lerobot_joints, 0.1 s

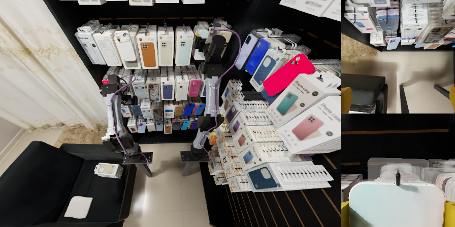R joints -4 98 134 -21 -4 1, 449 -230 945, 96 0 27, 0 -100 -1, 80. L joints 13 76 96 -83 7 10, 273 252 613, 48 -1 -88, 1 -100 2, 93. Camera -256 -7 1181, 61 -3 -80, -4 -100 2
{"right_j1.pos": -3.9, "right_j2.pos": 98.0, "right_j3.pos": 134.5, "right_j4.pos": -20.7, "right_j5.pos": -3.7, "right_j6.pos": 1.3, "right_grip.pos": 86, "left_j1.pos": 12.6, "left_j2.pos": 76.0, "left_j3.pos": 96.4, "left_j4.pos": -82.5, "left_j5.pos": 6.7, "left_j6.pos": 10.2, "left_grip.pos": 100}

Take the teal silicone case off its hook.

{"right_j1.pos": -4.2, "right_j2.pos": 93.8, "right_j3.pos": 131.6, "right_j4.pos": -21.3, "right_j5.pos": -4.1, "right_j6.pos": 1.4, "right_grip.pos": 75, "left_j1.pos": 12.6, "left_j2.pos": 76.0, "left_j3.pos": 96.4, "left_j4.pos": -82.5, "left_j5.pos": 6.7, "left_j6.pos": 10.2, "left_grip.pos": 100}
